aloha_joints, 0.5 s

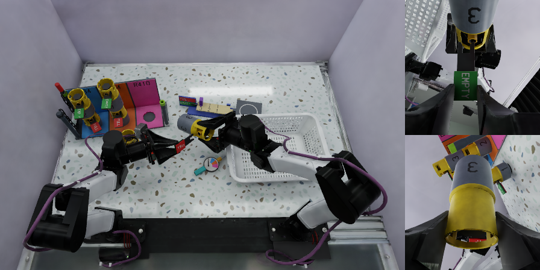R joints 37 85 38 26 -13 102, 296 12 174, 58 74 -34, -45 -6 -89, 56. L joints -9 71 15 44 57 -107, 230 103 188, 39 -92 -11, 46 9 89, 31. Camera -165 19 967, 49 -1 -87, -1 -100 0
[-0.163, 1.237, 0.269, 0.765, 0.993, -1.862, 0.37, 0.644, 1.485, 0.661, 0.462, -0.233, 1.788, 0.65]

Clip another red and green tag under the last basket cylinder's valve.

[-0.171, 1.251, 0.311, 0.765, 1.000, -1.848, 0.18, 0.645, 1.484, 0.670, 0.451, -0.220, 1.783, 0.49]
